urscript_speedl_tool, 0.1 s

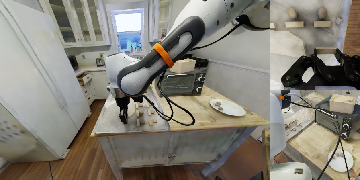R -78 368 347, 0 100 -2, 3 -2 -100, 51. Camera 428, -3 47 88, 100 7 0

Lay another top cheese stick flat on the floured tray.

speedl(in_tool([-0.006, 0.006, 0.045, 0.00, 0.00, 0.00]), a=5)
rq_move(223)
